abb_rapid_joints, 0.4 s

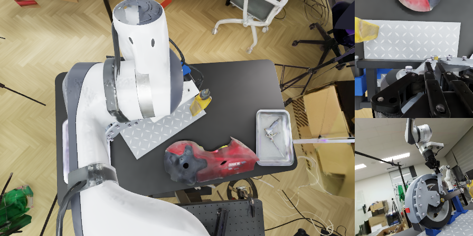R joints 50 27 -47 -91 18 100 -28, 607 118 356, -14 -7 -99, -45 89 0, 12. Camera 461 135 904, 15 -15 -98, -13 -98 13
MoveAbsJ [50.2,26.7,-47.5,-90.9,17.9,100.4,-27.5], vmax, fine, tool0;
g_MoveTo 12.1;

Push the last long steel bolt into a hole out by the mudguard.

MoveAbsJ [50.8,25.8,-47.8,-92.2,17.4,100.9,-27.5], vmax, fine, tool0;
g_MoveTo 25.0;
